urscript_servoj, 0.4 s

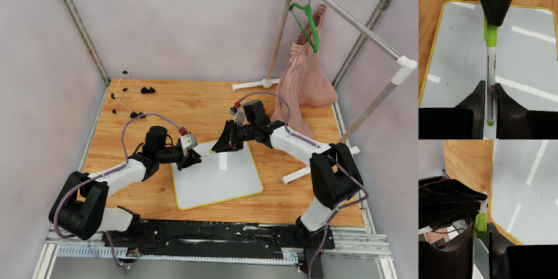R joints 30 97 64 -13 -42 41, 280 7 158, 12 83 -54, 17 -56 -81, 10. L joints -23 75 30 14 44 22, 254 76 120, 29 -88 -37, -95 -32 2, 9. Camera -184 13 963, 53 2 -85, 3 -100 -1
servoj([0.5207, 1.6918, 1.1124, -0.2344, -0.7276, 0.7200]) # right
rq_move(226) # right
servoj([-0.4089, 1.3158, 0.5186, 0.2383, 0.7757, 0.3860]) # left
rq_move(230) # left

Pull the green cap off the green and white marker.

servoj([0.4226, 1.6575, 1.2097, -0.4837, -0.7617, 0.5744]) # right
rq_move(255) # right
servoj([-0.3626, 1.3235, 0.4892, 0.2188, 0.7985, 0.4522]) # left
rq_move(255) # left
